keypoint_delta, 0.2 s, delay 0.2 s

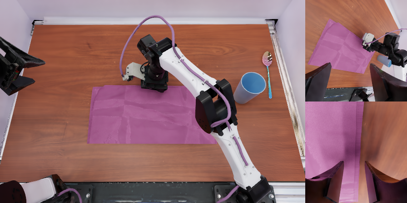R 30 831 413, -15 99 -1, 0 1 100, 36. L -326 538 315, 27 72 64, 62 -64 45, 64. Camera 851, 0 92 38, 100 0 0

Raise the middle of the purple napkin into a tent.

R500510502494498493494499502 L500500500503497502497503498
